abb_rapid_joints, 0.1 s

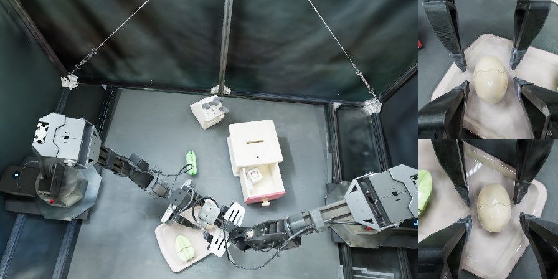R joints 18 19 22 -50 33 85, -70 -5 33, 26 50 -82, 90 -44 2, 55. L joints 6 24 48 37 -51 -12, -58 25 25, -39 -82 -42, -90 43 0, 53. Camera -199 5 940, 42 2 -91, 9 -100 2
T_ROB_R: MoveAbsJ [18.4,19.4,22.3,-50.2,32.8,84.9], vmax, fine, tool0;
T_ROB_R: g_MoveTo 54.6;
T_ROB_L: MoveAbsJ [6.0,24.3,48.1,37.4,-51.3,-12.4], vmax, fine, tool0;
T_ROB_L: g_MoveTo 53.5;

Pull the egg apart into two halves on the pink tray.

T_ROB_R: MoveAbsJ [18.4,20.2,22.0,-50.3,32.7,85.3], vmax, fine, tool0;
T_ROB_R: g_MoveTo 55.3;
T_ROB_L: MoveAbsJ [6.0,24.1,48.1,37.4,-51.3,-12.4], vmax, fine, tool0;
T_ROB_L: g_MoveTo 40.7;
